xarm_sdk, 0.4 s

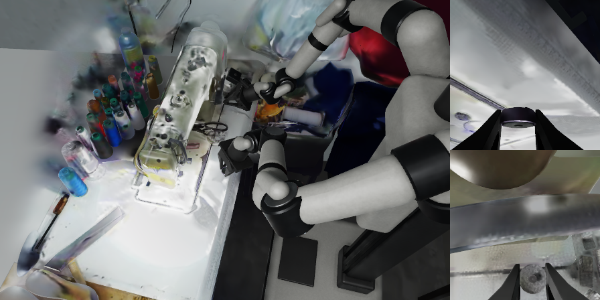R 466 -327 35, 81 -4 -59, -5 -100 0, 19. L 410 -33 59, 32 16 -93, -67 73 -11, 25. Camera 304 493 1005, 11 -53 -84, -98 -21 0
right.set_servo_cartesian([466.5, -326.9, 35.1, -179.6, -53.8, -3.0])
right.set_gripper_position(178)
left.set_servo_cartesian([410.0, -32.9, 59.4, -173.4, 20.3, -135.2])
left.set_gripper_position(235)

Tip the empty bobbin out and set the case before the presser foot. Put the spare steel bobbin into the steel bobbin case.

right.set_servo_cartesian([452.9, -303.7, 49.7, -180.7, -53.3, 3.8])
right.set_gripper_position(139)
left.set_servo_cartesian([420.7, 3.0, 52.4, -158.7, -4.5, -118.5])
left.set_gripper_position(189)
